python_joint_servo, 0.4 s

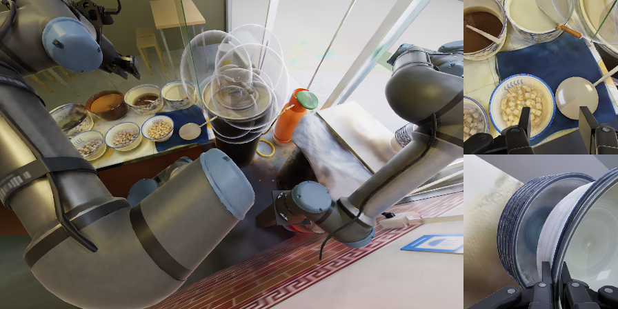R joints -130 -128 -60 -84 59 3, 399 -987 223, -35 -38 -86, -59 -62 51, 8. L joints -46 -54 -110 -84 69 41, 383 361 430, 49 -2 -87, -3 -100 0, 43. Camera -134 -2 747, 50 -2 -86, 0 -100 2
right.servo_j([-2.263, -2.234, -1.043, -1.460, 1.036, 0.054])
right.gripper.move(0.008)
left.servo_j([-0.797, -0.949, -1.916, -1.471, 1.209, 0.712])
left.gripper.move(0.043)

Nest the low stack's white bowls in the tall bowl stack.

right.servo_j([-2.265, -2.248, -1.083, -1.407, 1.036, 0.052])
right.gripper.move(0.000)
left.gripper.move(0.042)
